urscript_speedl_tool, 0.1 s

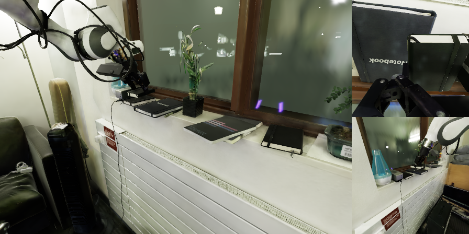R -159 180 825, 25 89 39, -82 -2 57, 69. Camera 264, -1 35 94, 100 2 0

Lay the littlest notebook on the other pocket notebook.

speedl(in_tool([-0.077, 0.171, 0.060, 0.01, 0.02, -0.01]), a=5)
rq_move(171)
